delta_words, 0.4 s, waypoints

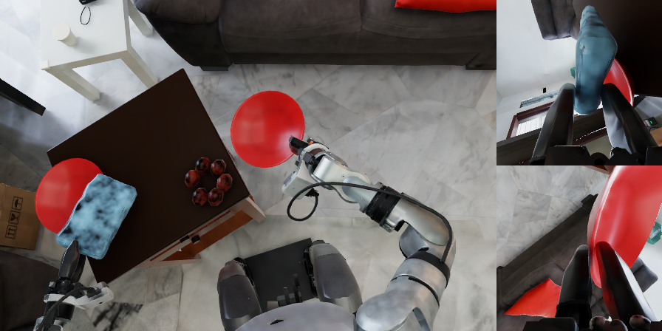R 8 823 229, -36 77 52, -79 -55 26, 7. L -429 740 8, 3 30 95, -19 94 -29, 25. Camera 1615, -12 97 22, 99 12 0

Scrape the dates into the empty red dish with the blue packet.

R right 0 tipaway 0 close 7 L right 55 up 10 near 5 tipnear 12 cw 21 tipleft 3 close 25
